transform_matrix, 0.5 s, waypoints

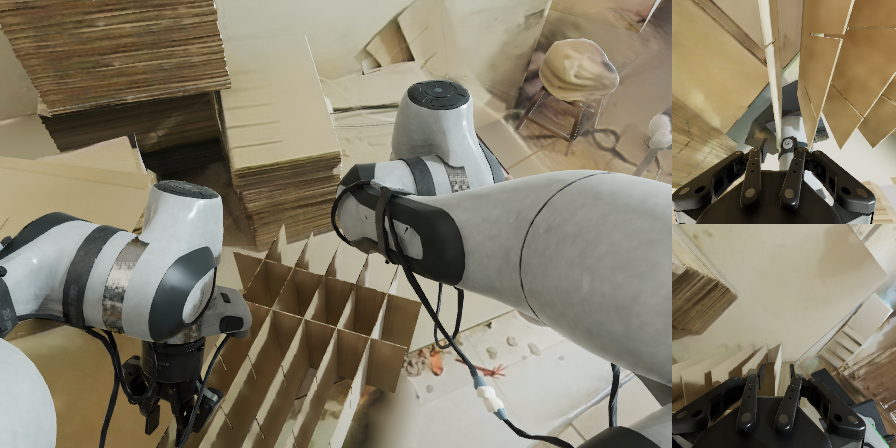R 425 -153 198, 1 0 -100, -45 -89 -1, 44. L 183 203 199, -47 22 -86, -45 -89 1, 43. Camera -29 -6 929, 59 -5 -80, -8 -100 0
right matrix: 0.893 -0.450 0.015 0.425 -0.450 -0.893 0.002 -0.153 0.012 -0.008 -1.000 0.198; gripper: 0.044
left matrix: 0.760 -0.454 -0.466 0.183 -0.394 -0.891 0.224 0.203 -0.517 0.013 -0.856 0.199; gripper: 0.043

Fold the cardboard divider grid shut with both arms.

right matrix: 0.896 -0.444 0.004 0.431 -0.445 -0.896 0.003 -0.152 0.002 -0.004 -1.000 0.185; gripper: 0.003
left matrix: 0.777 -0.443 -0.448 0.184 -0.383 -0.897 0.222 0.204 -0.500 -0.001 -0.866 0.185; gripper: 0.004
